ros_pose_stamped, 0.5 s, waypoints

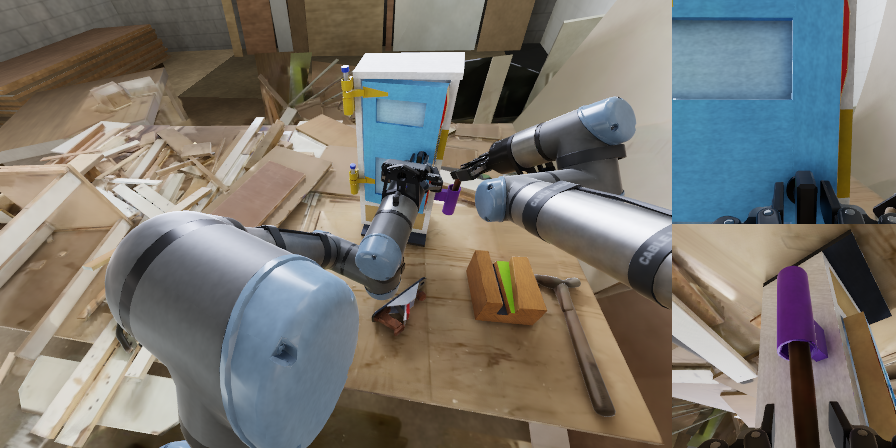R 696 -169 259, 48 52 -71, -73 69 0, 41. L 641 -55 331, 97 -26 0, -26 -97 1, 28. Camera 73 6 734, 65 19 -74, 17 -98 -10
right_pose: {position: {x: 0.6959, y: -0.1688, z: 0.2589}, orientation: {x: -0.365, y: 0.848, z: 0.154, w: 0.351}}
right_gripper: {position: 0.0406}
left_pose: {position: {x: 0.6413, y: -0.0554, z: 0.3314}, orientation: {x: 0.703, y: -0.090, z: 0.700, w: 0.095}}
left_gripper: {position: 0.0284}

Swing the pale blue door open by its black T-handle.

right_pose: {position: {x: 0.6840, y: -0.1817, z: 0.2772}, orientation: {x: -0.373, y: 0.845, z: 0.150, w: 0.354}}
right_gripper: {position: 0.0404}
left_pose: {position: {x: 0.6279, y: -0.0502, z: 0.3313}, orientation: {x: 0.695, y: -0.131, z: 0.698, w: 0.113}}
left_gripper: {position: 0.0001}
